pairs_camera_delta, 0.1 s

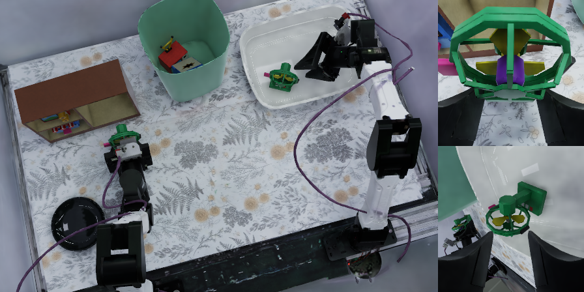R 243 -220 1354, -66 -14 74, 67 33 67, 51. L -266 0 1361, -30 -84 45, 95 -24 18, 66. Camera 1387, 0 -23 -97

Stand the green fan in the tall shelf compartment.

R: position x=+0 y=-2 z=-3 rotation rx=+0.3 ry=+0.2 rz=+0.1 grip=+1 | L: position x=-9 y=+4 z=+2 rotation rx=+4.1 ry=+5.4 rz=-2.8 grip=-42
